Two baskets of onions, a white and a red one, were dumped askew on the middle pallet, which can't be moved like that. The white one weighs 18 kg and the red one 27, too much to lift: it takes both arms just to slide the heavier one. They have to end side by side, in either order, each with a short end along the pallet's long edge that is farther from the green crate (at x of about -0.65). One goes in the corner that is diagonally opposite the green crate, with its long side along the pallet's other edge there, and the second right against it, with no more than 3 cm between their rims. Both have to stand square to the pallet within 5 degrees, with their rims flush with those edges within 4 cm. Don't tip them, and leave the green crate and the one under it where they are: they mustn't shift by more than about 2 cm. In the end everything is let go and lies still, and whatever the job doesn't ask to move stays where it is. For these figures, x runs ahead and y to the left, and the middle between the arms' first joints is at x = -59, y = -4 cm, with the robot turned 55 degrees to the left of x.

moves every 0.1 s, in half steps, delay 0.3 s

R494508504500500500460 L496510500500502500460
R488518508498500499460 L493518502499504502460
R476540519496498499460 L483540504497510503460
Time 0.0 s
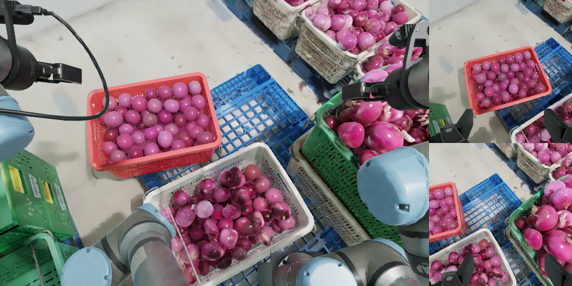C567 R587622330503589545600498496088 L423618339503587549600499495087

R467556526494498498460 L476556506497514503460
R450584536493496497460 L464586510494522504460
R440598546491496496460 L457602511494524504460
R426620553489494496464 L450622513491530507468
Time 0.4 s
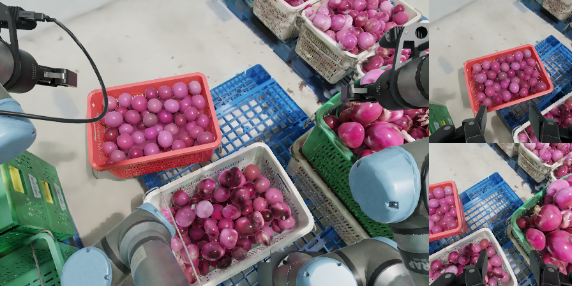C567 R584626332503590544600498497052 L421622339504588548600501491051

R422628558489496496479 L446630514491532507483
R418634559489496496492 L443636515491534507495
R419634561489496496500 L441638514491534507500
R417634560487494495500 L441638514491534507500
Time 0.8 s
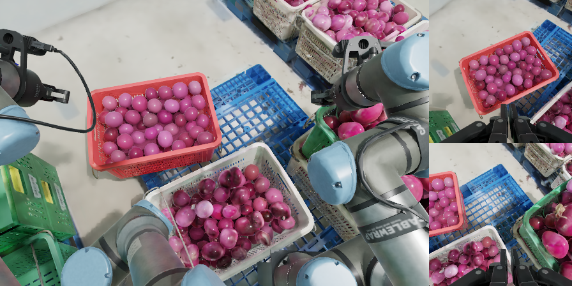C567 R571648342504592538600495501001 L412644342509590542596504472000

R417636560487494495500 L441638514491534507500
R418634559487494495500 L441638514491532507500
R418634559488494498500 L444638513491534507500
R418634559486494497500 L444638513490534509500
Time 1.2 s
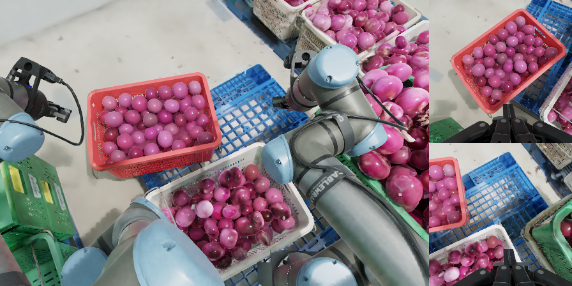C567 R558669352506595532600493504000 L403666344512593535589506454000

R417632560489494496500 L444638513491534507500
R417634560487494495500 L441638514491532507500
R417634560489496496500 L442638512491534507500
R417634560489496496500 L442638512490534509500
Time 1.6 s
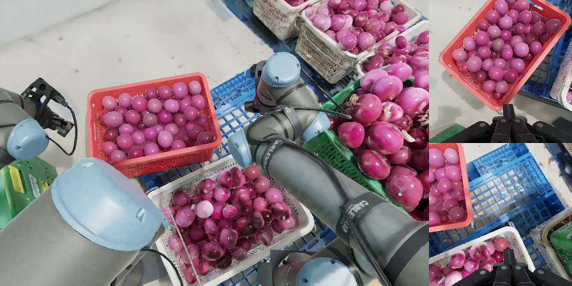C567 R541696364507597524599491509000 L391694347514595526575507434000

R417634560489496496500 L441636514490534509500
R417634560487494495500 L440636516491534507500
R417634560486494497500 L443638515491534507500
R418634559489494496500 L441638514491534507500
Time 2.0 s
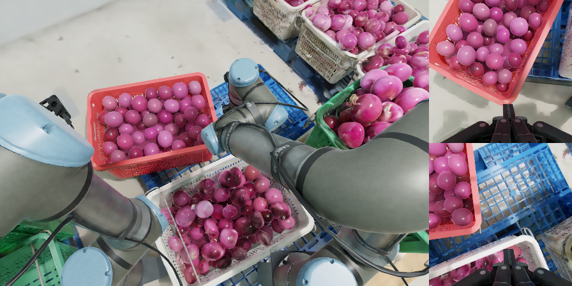C567 R528717373509598518599489512000 L382716349514597519561506421000

R418634559489494496500 L441638514491534507500
R421626556489494496500 L446628514491532507500
R429618552489494496500 L450618513493530506500
R444596541491496496500 L460596510493524506500
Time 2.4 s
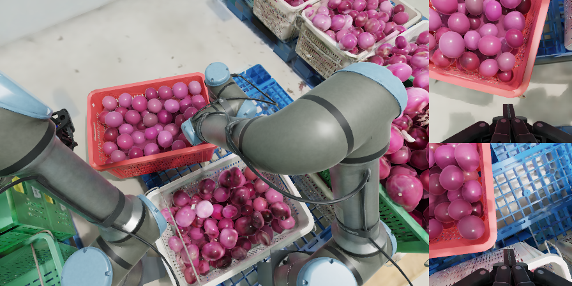C567 R514741384511599511598487516000 L371740352512599510543504410000

R453582533493498497500 L465582508494520504500
R469552520 L477554504497512503500
R477538515496498499500 L483538504499508502500
R490516505 L492516503
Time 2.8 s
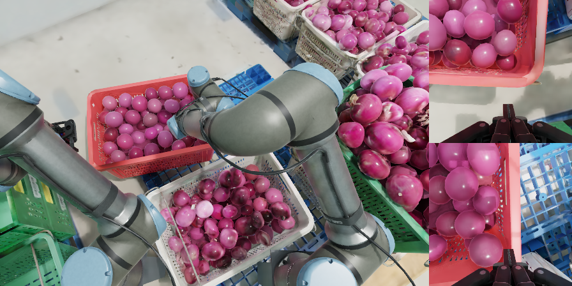C567 R501762394514599504597486520000 L362762354509600503525500403000

R495508502 L497508503
hold
hold
R503526499 L506524500
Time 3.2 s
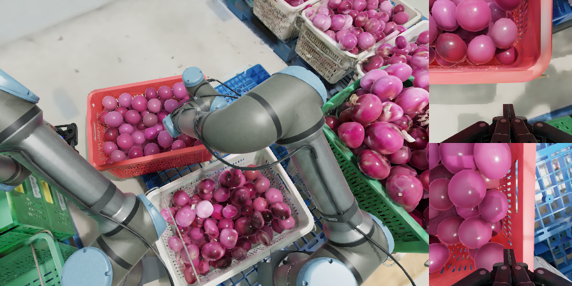C567 R498767396514599503597486521000 L360767354509600502521500402000

R506552500 L513546501
R506572502 L513568501
R505572504 L506570500
R506560502 L504562501
R507550503 L507548503
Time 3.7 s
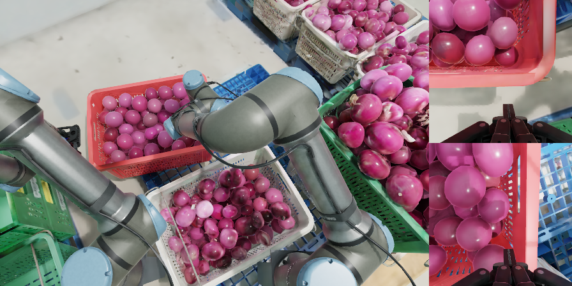C567 R498772396514599503597486521000 L361772354509600502521500402000

R514526503 L513526505
R517512506 L516512504
R521500506 L518502503
R521498506 L521500502
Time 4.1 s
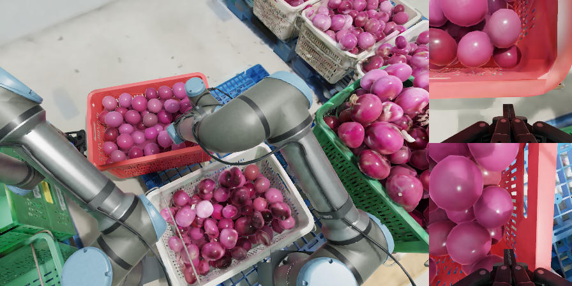C567 R499783396514599503597486521000 L363782355509600502521500402000

R516498504 L515500501
R507498503 L510500502
R501498503 L510500502
R501498503 L510500502
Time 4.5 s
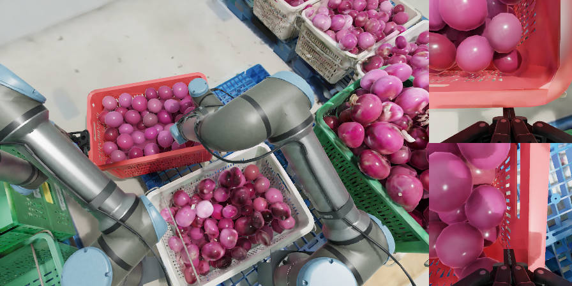C567 R502784396514599502597486521000 L365782355508600502522500402000

L510500502
L510500502
L510500502
L510500502
L508500501
L508500501
L510500502
L510500502
L510500502
R506500502 L510500502
R514498503 L510500502
R512498502 L510500502
R510500502 L510500502
R510502502 L510500502
R510502502 L510500502
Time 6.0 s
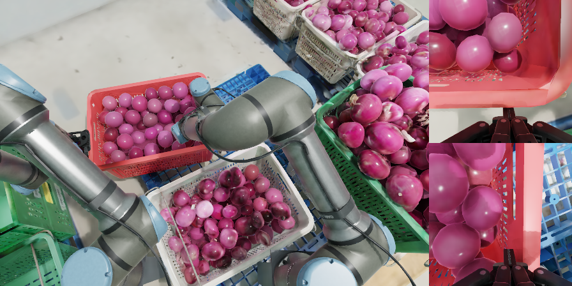C567 R503783397513599503597486522000 L365782355508600502522500402000

R510502502 L510500502
R510502502 L508500501
R510502502 L510500502
R510502502 L510500502
R510502502 L510500502
R510502502 L510500502
R510502502 L510500502
R510502502 L510500502
R510502502 L510500502
R520502503500498500500 L520502493499498497500
R528504504 L532504484
R537502510501494498500 L545502477499494497500
R500500500500500500500 L500500500500500500500
L500500500
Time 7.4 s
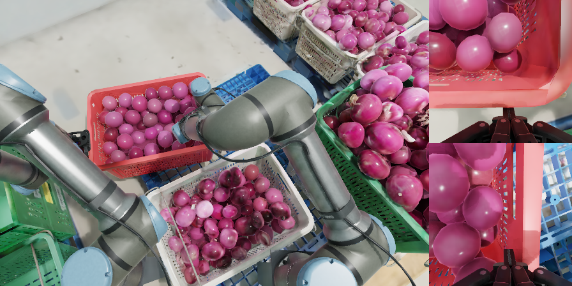C567 R504783397512599503597488523000 L365782354508600502523500403001

R486502491 L480504518
R489502494 L491502514
R491502495 L496502505
hold
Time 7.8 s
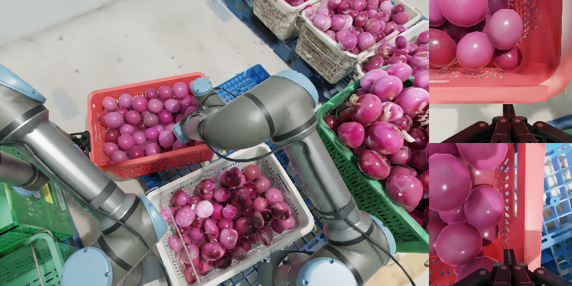C567 R504783397512599503596487523000 L365782354507600502523500403001

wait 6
R507504503 L507500492
R512506507500500496500 L516500487499500497500
R519506507 L519500488
R522504504 L515500495
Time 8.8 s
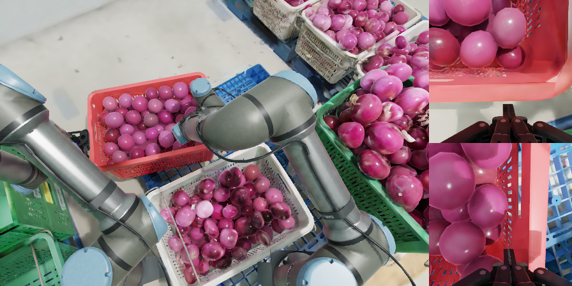C567 R503783396512599503597488523000 L364783355508600502523500403001

R536500512500494500500 L534496483502496501500
R552496522500490500500 L562494468500490500500
R564496533501486498500 L583494457501486498500
R500500500500500500500 L500500500500500500500
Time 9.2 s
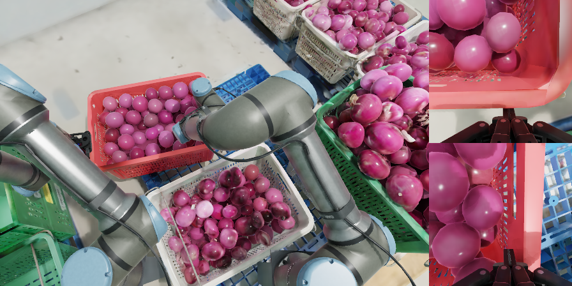C567 R504784397513599503596486524000 L367783353508600502523500403001

R500500500 L500500500
L464506523501508498500
L465500530503508499500
hold
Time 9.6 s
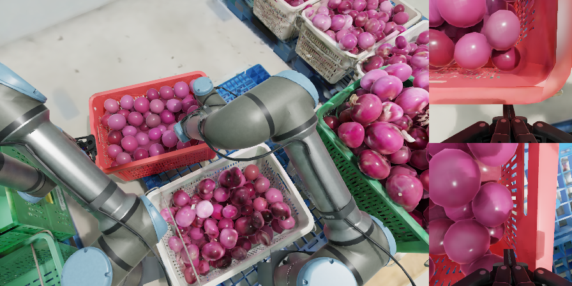C567 R505783398512599503595487527001 L371782349506600502529500404000

hold
hold
hold
hold
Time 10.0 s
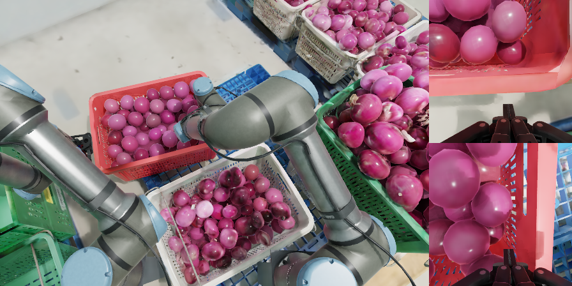C567 R505783398513599503595487527001 L367783352507600503525501403000

hold
R510500508501498498500 L515498495499498497500
R520500516 L532496489499494497500
R524500516 L534498489499494497500
R521502508 L522498498
R517504500 L511500500
R517504500 L511500498
R532500510501494498500 L534498483500496500500
R552498522501490498500 L561496470501490498500
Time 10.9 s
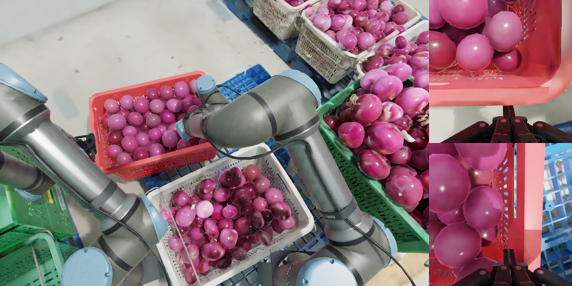C567 R508783400513599504595486528000 L372783350508600502528500404000

R566496536501486498500 L584496459501486498500
R500500500500500500500 L500500500500500500500
R500500500 L500500500
R473506475499508497500 L466504521499506497500
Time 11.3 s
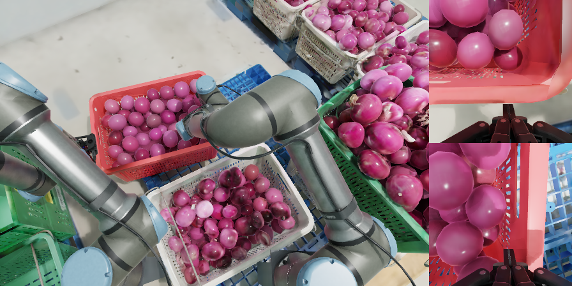C567 R508783400512599504595487530001 L372782350507600503529500404001

R487504482501506496500 L491502512
R496500494 L495502502
hold
hold
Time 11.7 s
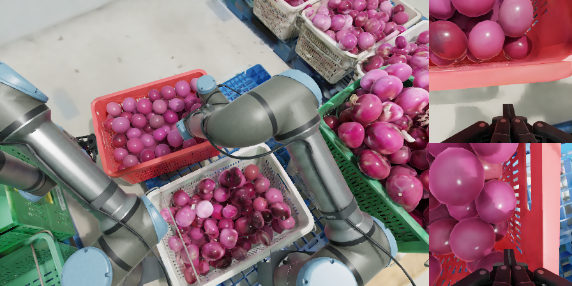C567 R508783400513599504594487530001 L372782350507600502529500404001

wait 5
R516502519498496499500 L535502477500494500500
R535504537499490497500 L566502455501486498500
R538504536499492497500 L566502461501488498500
R530506516 L536498490
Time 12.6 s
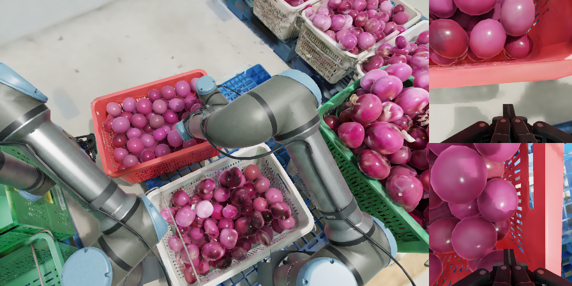C567 R508783400512599504594487530001 L372782350507600502530500404001

R518506503 L512498507
R519506501 L510498502
R534504513500494500500 L535496488500496500500
R553500524500490500500 L561494474501490498500
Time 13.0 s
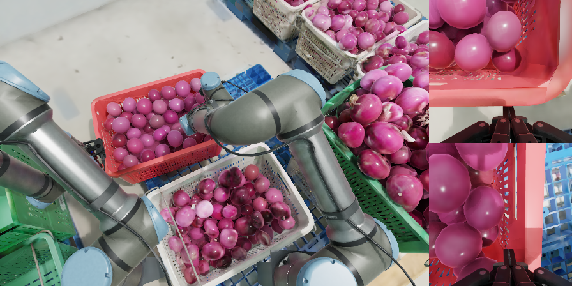C567 R513783405513599505593486534000 L381783345508600503535500406001

R565498538501486498500 L586496466499486497500
R500500500500500500500 L500500500500500500500
R500500500500500500500 L500500500500500500500
R501502498 L466504517501508498500
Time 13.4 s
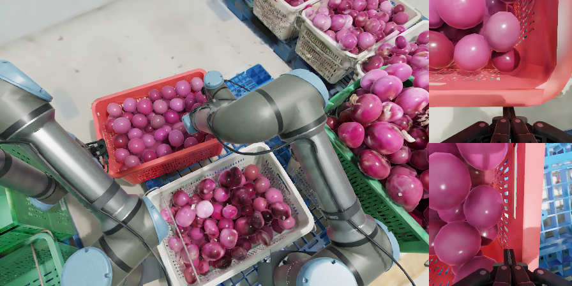C567 R514782406511599505591488539000 L384782343506600503538501407001

R499502497 L478502519501506496500
R496504494 L492500503
hold
hold
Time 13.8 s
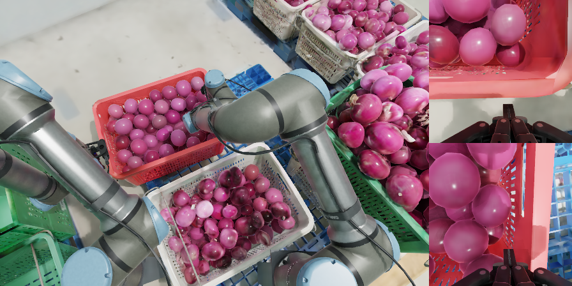C567 R513782405510599504591489540001 L383783343506600504538501408000

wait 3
R512504509501502496500 L515500495499500497500
R521508519503504493500 L530500490498500495500
R522508515502504494500 L531498492
R519506507 L517496500
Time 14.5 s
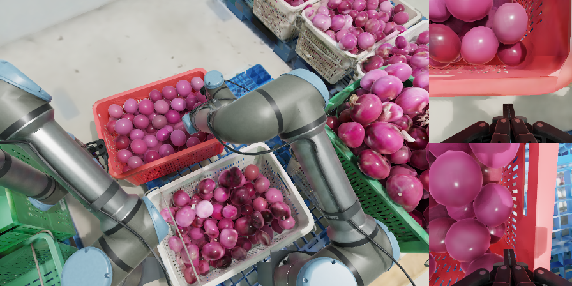C567 R513782406510599505591489540001 L383783343506600504538501408000

R515504499 L509496504
R516502502 L511498500
R534498513501494498500 L537496486502494501500
R554496527499490497500 L565494476502490501500
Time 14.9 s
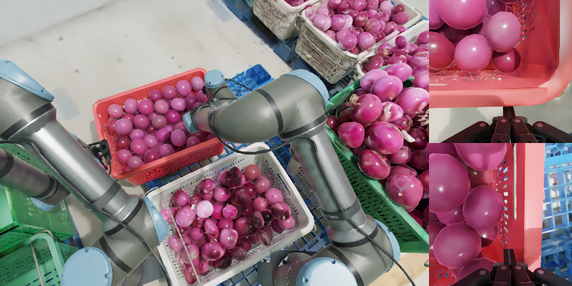C567 R516783408513599506591486538000 L387783342508600502538499408000

R566494540499486497500 L591494468501486498500
R500500500500500500500 L500500500500500500500
R500500500500500500500 L500500500500500500500
R476506474501508498500 L493502502
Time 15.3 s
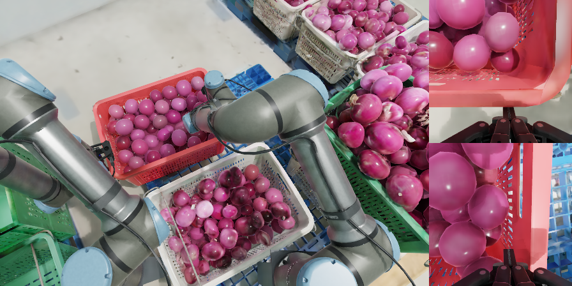C567 R516783408512599506590487541001 L389782340506600503541500409001

R488504476501508496500 L480502518
R493498495 L495500502
hold
hold
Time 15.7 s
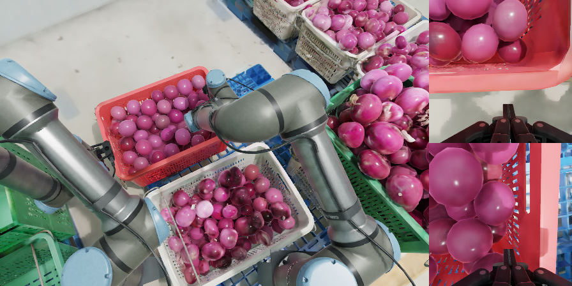C567 R516783408512599506590487542001 L389782340506600503542501409000

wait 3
R513500516 L521500495501498498500
R528500534500496500500 L542502490501496496500
R531502531 L543502493
R525506514 L526502499
R519506501 L513500501
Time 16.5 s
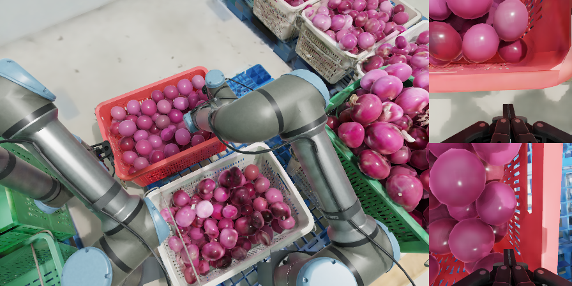C567 R517783411512599506590487542001 L392782340507600504543501410000

R520506499 L511500498
R532502510498496499500 L537498486500494500500
R550500521499490497500 L562496477499490497500
R562498534500488496500 L589498470499486497500
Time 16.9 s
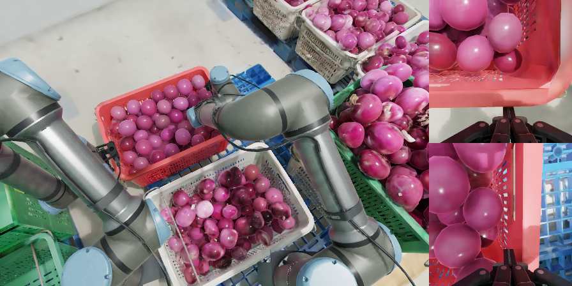C567 R520783413511599506589487543000 L395782340507600504544501410000

R500500500500500500500 L500500500500500500500
R500500500 L500500500
R479506477500508500500 L441502520502508501500
R494500493 L475500514
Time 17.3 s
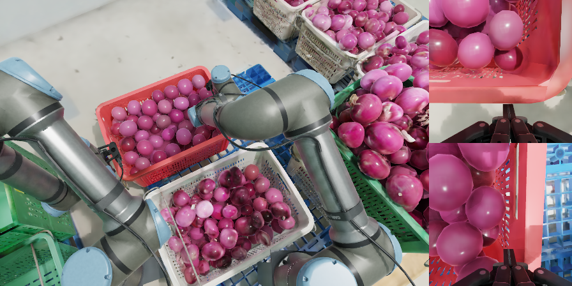C567 R521782414511599506587488547001 L399781337505600505548502412000

R494500493 L492498503
R501500498
hold
hold
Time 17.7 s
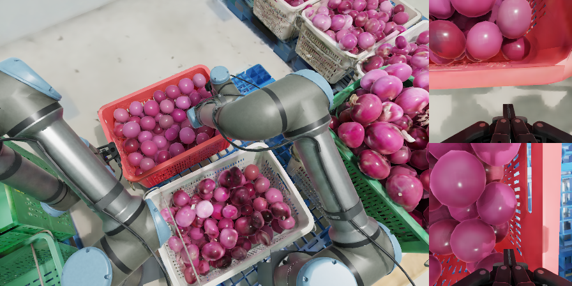C567 R520783412511599506588487545001 L395782339505600505546502411000

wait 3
R515504516499496497500 L526504493497498497500
R528506532499492497500 L553506486497494492500
R532506534499492497500 L554506488497494492500
R524506516 L532504495
R516504504 L515504499
R516504502 L512502496
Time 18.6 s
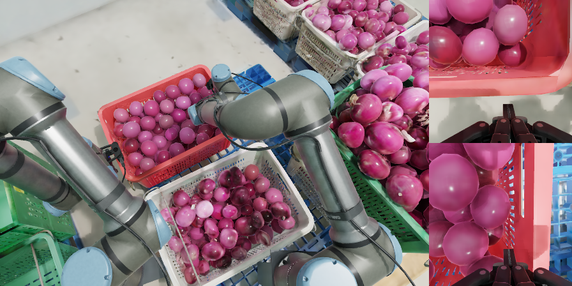C567 R522783416512599506587487548001 L400782338507600504548500412000

R532500517500494500500 L542500484500494500500
R550496532501490498500 L573496472500488500500
R557496541501488496500 L589498470499488497500
R500500500500500500500 L500500500500500500500
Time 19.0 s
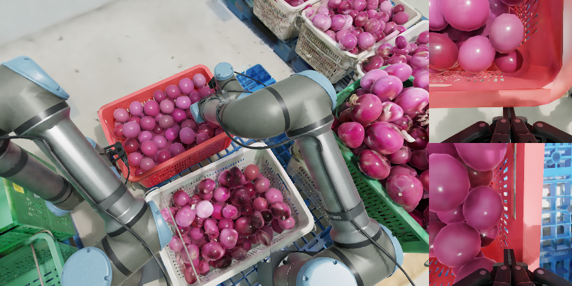C567 R524783417511599506586487549000 L403782338507600504549500413000

L500500500500500500500
R481502476 L483502504
R487506472501508498500 L476504512
R487502478501506498500 L494500500
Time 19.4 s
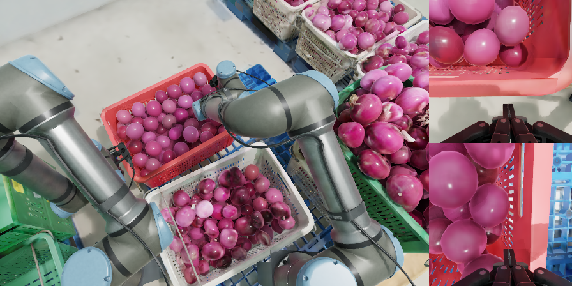C567 R525782419510599506584488554001 L407781336505600505553501415000

R499498504
hold
hold
hold
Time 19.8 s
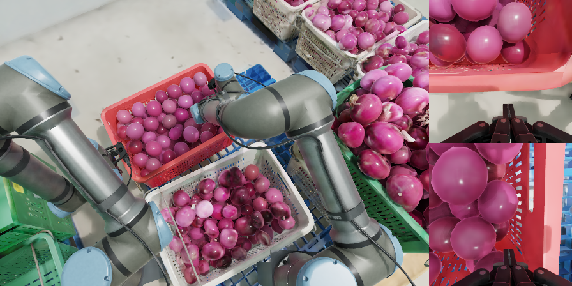C567 R523783416511599506585488551001 L404781337506600505552501414000

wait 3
R513504516501498498500 L520506493499498497500
R526508533501498496500 L540510485
R528506532 L540510490
R520504516 L527506497
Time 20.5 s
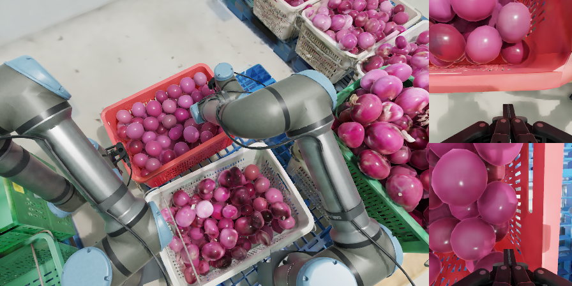C567 R524783416511599506585488551001 L404781337506600505552501414000

R514502503 L512502502
R515502501 L511502500
R527498513500496500500 L531498491500496500500
R543496523500492500500 L556496483500490500500
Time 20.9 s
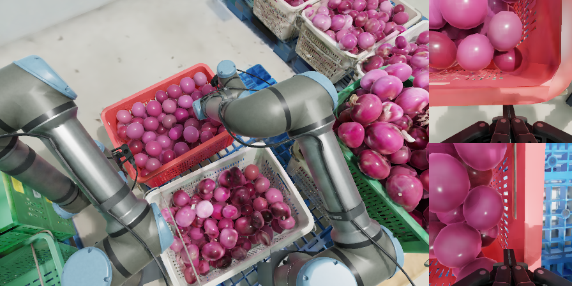C567 R527783421512599507584486552000 L410782336507600504552500415000

R541496522501492498500 L555498485499492497500
R500500500500500500500 L500500500500500500500
R500500500 L500500500
L483502504
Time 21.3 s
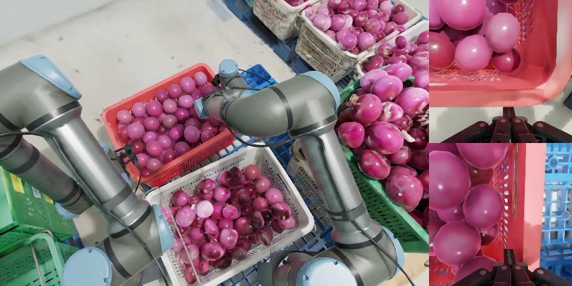C567 R527783420511599506583487554001 L412782335506600504555501416001

R487504489 L479502509
R497498501 L488500504
L492500505
L499500502
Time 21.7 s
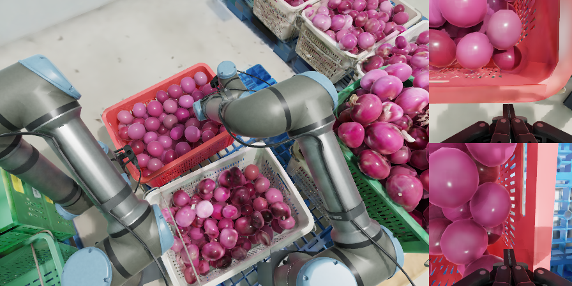C567 R527784419511599506583487554001 L412782334506600504554501416000

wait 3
R498488499 L499492502
R498478499 L499482502
R500450500 L500456500
R501432498 L503438499
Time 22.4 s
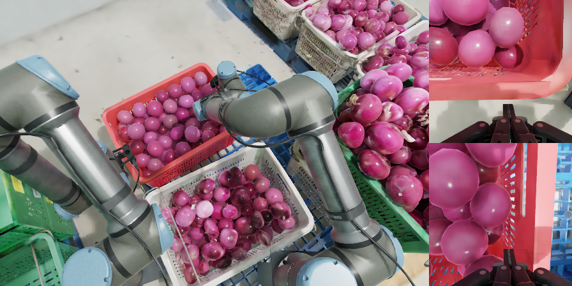C567 R527783420511599507583487554001 L411782335506600504554501416000

R508420486 L521426502501500498500
R514424473499502497500 L540430502501500496500
R526444448 L579450507504502491500
R535462432501504496500 L606466508506502489500
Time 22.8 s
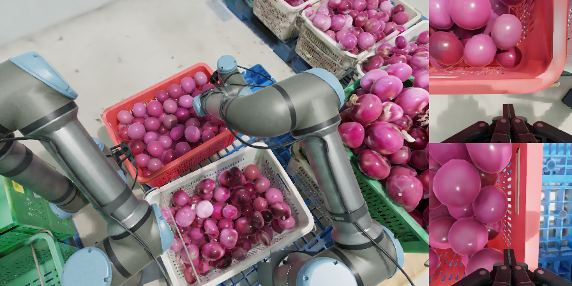C567 R527774420511599507583487554001 L411774335506600505554501416000

R544486412 L637488512508504486500
R548494407503504497500 L648494511510504485500
R553500400501504496500 L656500512509504482500
R553500400502506494500 L657500509509504482500
